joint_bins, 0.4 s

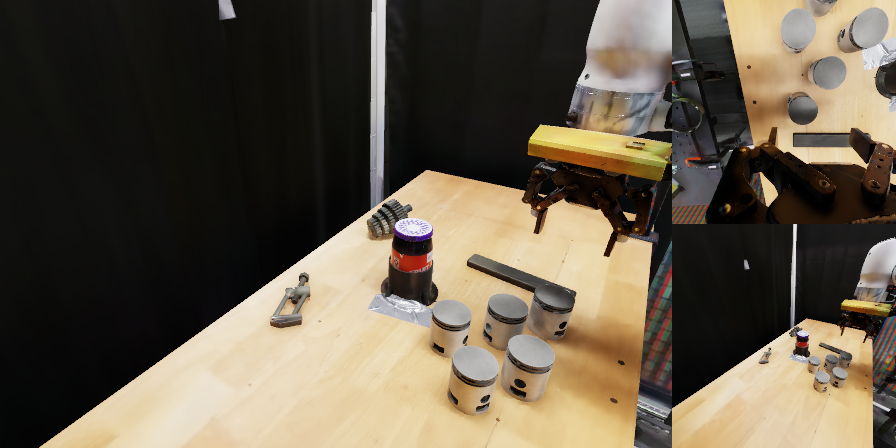R joints 21 -7 -20 -147 -3 142 100, 442 18 163, 0 0 -100, 99 -11 0, 88. Camera 412 612 475, 53 -69 -48, -80 -60 -3

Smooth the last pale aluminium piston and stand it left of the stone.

done
